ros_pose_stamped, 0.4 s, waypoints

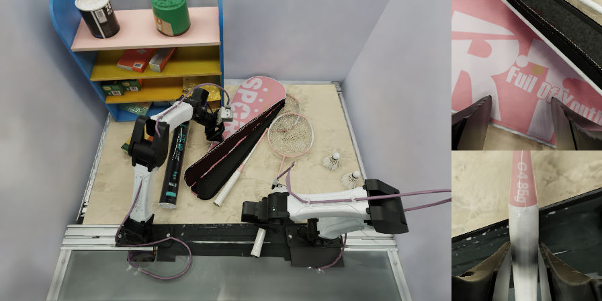R 39 -126 50, 29 -6 -96, -35 -94 -5, 25. L 423 27 46, -3 -77 -63, -100 1 3, 60. Camera -166 10 954, 49 0 -87, 1 -100 0
right_pose: {position: {x: 0.0389, y: -0.1258, z: 0.0498}, orientation: {x: 0.972, y: -0.180, z: 0.150, w: 0.003}}
right_gripper: {position: 0.0254}
left_pose: {position: {x: 0.4235, y: 0.0269, z: 0.0457}, orientation: {x: 0.640, y: -0.637, z: 0.292, w: 0.315}}
left_gripper: {position: 0.0598}

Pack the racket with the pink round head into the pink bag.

right_pose: {position: {x: 0.0415, y: -0.1131, z: 0.0607}, orientation: {x: 0.969, y: -0.185, z: 0.162, w: -0.006}}
right_gripper: {position: 0.0004}
left_pose: {position: {x: 0.4199, y: 0.0293, z: 0.0369}, orientation: {x: 0.647, y: -0.639, z: 0.278, w: 0.310}}
left_gripper: {position: 0.0604}
